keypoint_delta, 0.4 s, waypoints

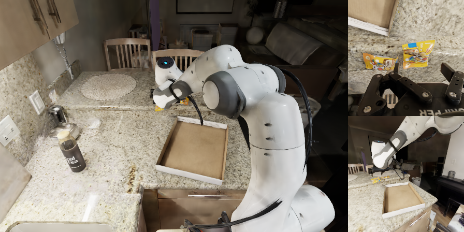R -61 612 935, -8 86 50, -99 -3 -11, 88. Camera 807, 0 62 79, 100 0 0

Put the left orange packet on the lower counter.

R488552543500491514500495509
